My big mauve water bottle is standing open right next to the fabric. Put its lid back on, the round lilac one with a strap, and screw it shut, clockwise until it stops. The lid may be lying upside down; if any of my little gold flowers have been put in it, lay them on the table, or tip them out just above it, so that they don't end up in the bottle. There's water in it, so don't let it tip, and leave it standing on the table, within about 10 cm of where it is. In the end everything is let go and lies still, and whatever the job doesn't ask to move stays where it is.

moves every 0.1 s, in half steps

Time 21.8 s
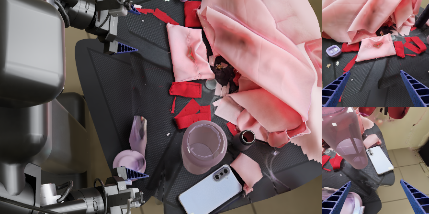C578 R490802256580558515518501402104e374738232 L482807367579561493493498400104e365741373

R495508507507488507500
R490514513516476514500
R482522518519460522500
R475530527525450527500
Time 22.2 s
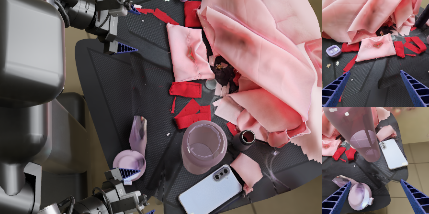C578 R486805261565564541538520409104e386732210 L482807367579561493493498400104e365741373

R462536532518448532500
R447542538511448540500
R434534545491460545500
R433530540468470547500
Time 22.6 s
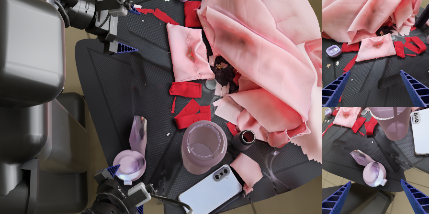C578 R473814269527579556554535424104e418725191 L482807367579561493493498400104e365741373

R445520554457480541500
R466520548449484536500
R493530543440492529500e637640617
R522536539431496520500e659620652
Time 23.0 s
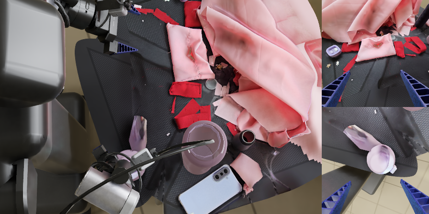C578 R468820276501597523552519417104e435747205 L482807367579561493493498400104e365741373

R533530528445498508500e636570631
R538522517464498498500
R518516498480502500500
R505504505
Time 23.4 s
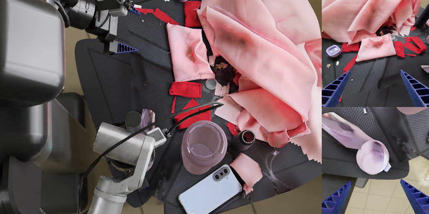C578 R473824279500600500552500414104e453756223 L482807367579561493493498400104e365741373

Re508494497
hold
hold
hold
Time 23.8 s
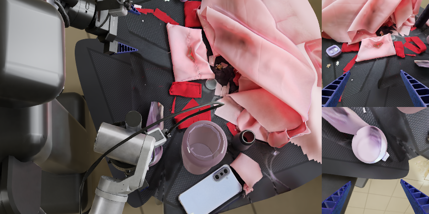C578 R473824279500600500552500414104e453755223 L482807367579561493493498400104e365741373

hold
R508502519500488500500
R518502538500478500500
R533502546500480500500
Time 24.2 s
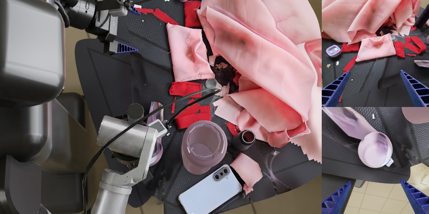C578 R475825283500600500558500419104e456756226 L482807367579561493493498400104e365741373

R543506541500484500500e564476534
R547520530500492500500e559472525
R551530514
R526548505
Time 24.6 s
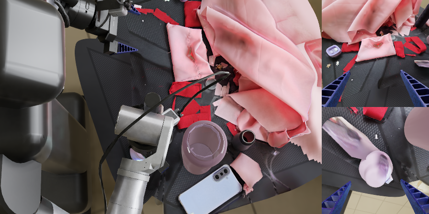C578 R485830290500600500564500423104e466753232 L482807367579561493493498400104e365741373

R508560501
R496558496
R496548498
R498532500
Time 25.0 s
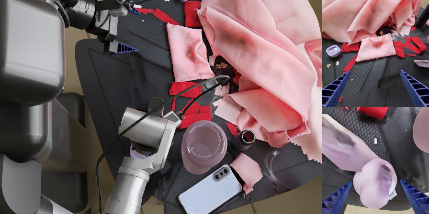C578 R485840290500600500564500423104e464755235 L482807367579561493493498400104e365741373

R496518500
R498508500500500500467
R498502500500500500467
R500500500500500498478
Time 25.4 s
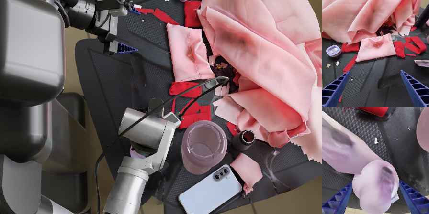C578 R485841290500600500564500423093e464755235 L482807367579561493493498400104e365741373

R500500500500500500478
R498502500500500500478
hold
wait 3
R500474500502496498490
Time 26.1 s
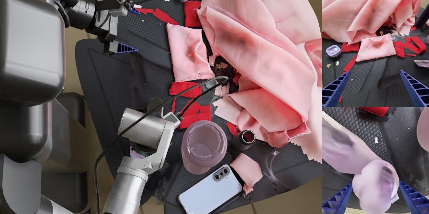C578 R485841290500600500564500423093e464754233 L482807367579561493493498400104e365741373

R498448500504492496490
R495424495514472484490
R493410493526452471490
R483412492528446467490
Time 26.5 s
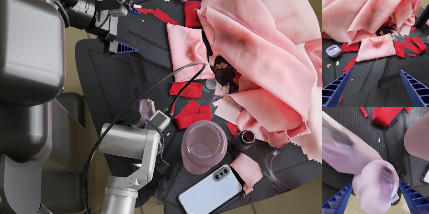C578 R485828288511599511578498437093e463750222 L482807367579561493493498400104e365741373

R481418490526446465490 Le502498514
R486408486523462479490 L509506475496510498500e513506542
R492396483521480496490 L520510448493524495500
R516386486517494506490 L530520419489534493500
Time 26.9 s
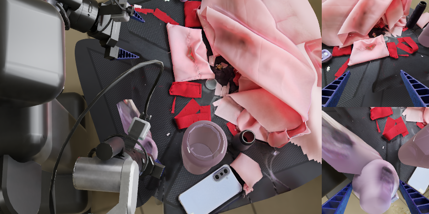C578 R482806284517593533591497460093e458733202 L485808359580558482482495402104e369743382

R522386484512504516490 L536524400487540490500
R530384487509512523490e523424479 L537526390488540486500
R532386484507516527490e522436488 L539524392490538485500
R544390485503520529490 L535526391492532485500
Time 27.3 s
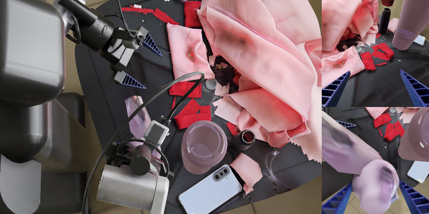C578 R485783281501593538586519453093e464718198 L493812337577547456455490411104e385751394

R550392486496524530490 L535524393496530485500
R569406496483532524490 L533524391498528486500
R582420504473536521490 L537522392498526484500
R597452517463534508490 L543528394496526483500
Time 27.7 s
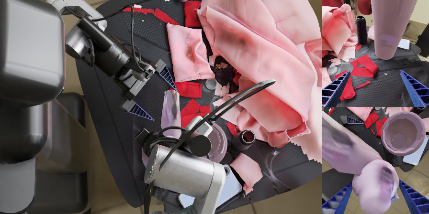C578 R496767280491596528570526434093e477711207 L500816317572538442439494421104e400760393

R608482525452536494490 L546534399496528481500
R580500524461524491490e564452602 L539532428498524484500
R554508517473514491490e536452571 L530528453497518488500
R528508503485508494490 L515520480498510496500
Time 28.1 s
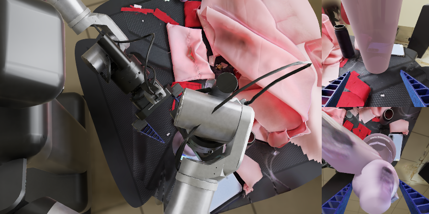C578 R514766284499600501556501417093e491702228 L509821300565527429426500432104e422765390

R508502501 L503510494
L498504500
L498504502
hold
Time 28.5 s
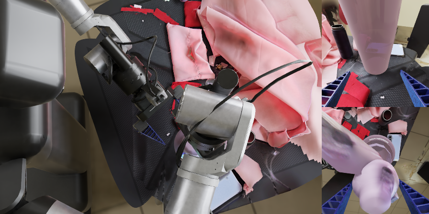C578 R514766284500600500555500417093e492702229 L509822300564527428426500433104e424765390

L498502502
hold
hold
hold
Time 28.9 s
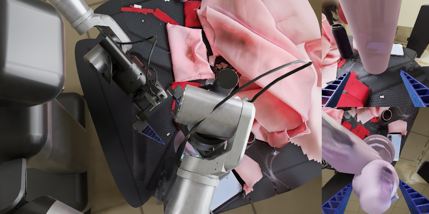C578 R514766284500600500555500417093e492702229 L509822300564527428426499433104e425765389

hold
R500502502 L514504486
R502504502 L530508469
R504506502 L540510454
R504508502e500470498 L542516453
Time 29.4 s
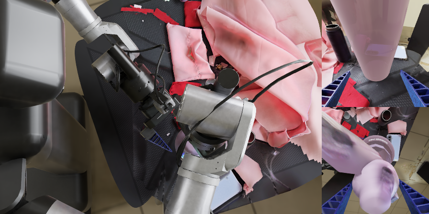C578 R515767285499600500555500417093e492701230 L515824294564527428426500433104e430766384

R504510502e500464498 L537516456
R508508497 L533514462
R504506500 L521510476
R502504502 L512504487
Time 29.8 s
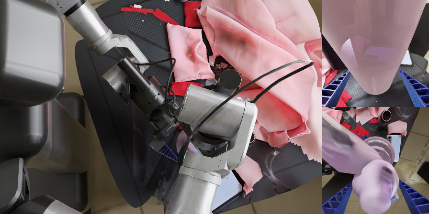C578 R516768284500600500555500417093e492697230 L520827287564527428425500433104e436767376

Re500486500 L505502495500500500460
Re500486500 L502500496500498500460
L504500500500498500466
L504498500500500500466
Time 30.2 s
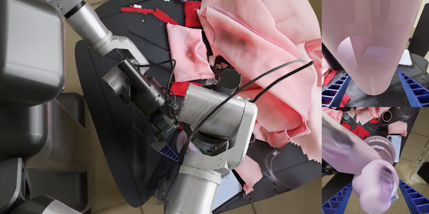C578 R516768285500600500555500417093e492696230 L520827286564527428426500433095e436767375

L504500500500500500466
hold
hold
hold
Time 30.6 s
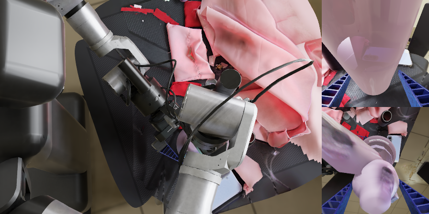C578 R516768285500600500555500417093e492696230 L520827286564527428426500433095e437767375

hold
R509500505
R521502513
R524508515
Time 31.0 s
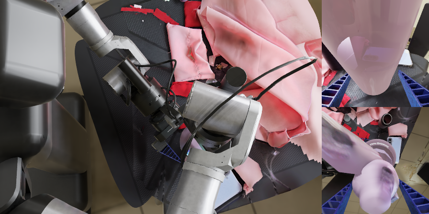C578 R518769286500600500556500417093e493696232 L520827286564527428426500433095e437767375

R525512513
R515512508e504490515
R507514505e501490508
R506518501
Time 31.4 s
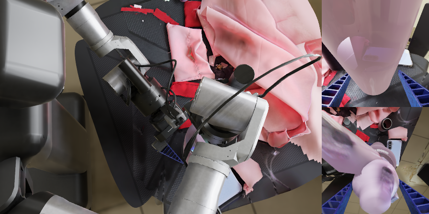C578 R521771288500600500555500417093e494696235 L520827286564527428426500433095e437767375

R504522500
R500522500
R500518500
R498518500
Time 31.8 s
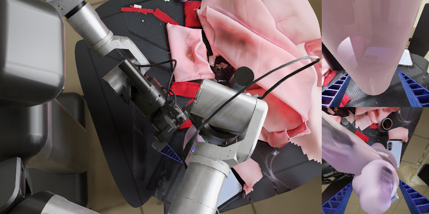C578 R522775288500600500555500417093e494697235 L520827286564527428426500433095e437767375

R498520500
R498520500
R498518500
R498514500500510500490
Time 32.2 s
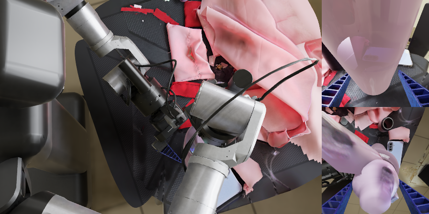C578 R522778288500600500554500416093e494699235 L520827286564527428426500433095e437767375

R498512500500520500490
R498510500500528500490
R498510500500534500490
R498510500500550500490
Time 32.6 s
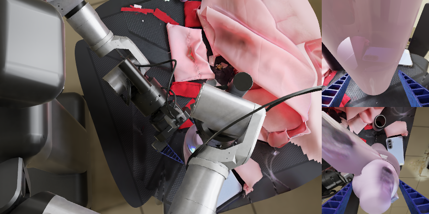C578 R522780288501600500532500405093e494700235 L520827286564527428426500433095e437767375

R498508500500564502490
R498508502500566502490
R498508502500566500490
R498506500502566500490
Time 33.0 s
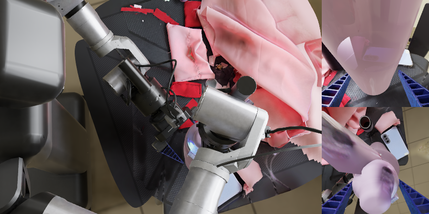C578 R522780288501600500492500400093e493700234 L521827286564527428426500433095e437767375

R496510502502594500490e494518483
R496510502500584500490e494520485
R496508502500570502490
R496506502502566502490
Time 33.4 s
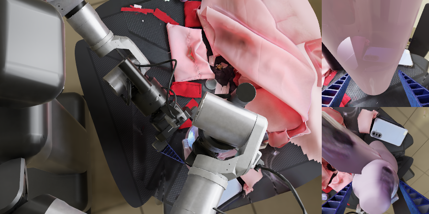C578 R522780288501600499441500419093e492702231 L521827287564527429426500433095e437767375

R496510502502564500490
R496512502500566500490
R496506502500566500490
R496506502502536500490
